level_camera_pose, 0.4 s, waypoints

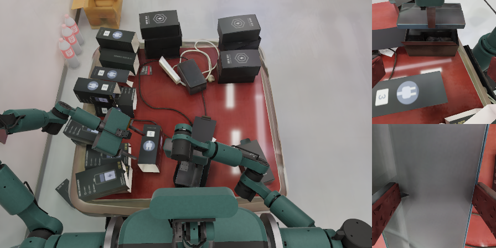R 0 1021 357, 5 100 -2, -97 5 24, 58. L -183 935 394, 74 64 -19, -25 0 -97, 86. Camera 1183, -1 89 46, 100 1 0
R500755339505600498403505524058 L454734349574564481475500403086

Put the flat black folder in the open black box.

R501758339498600500403498524053
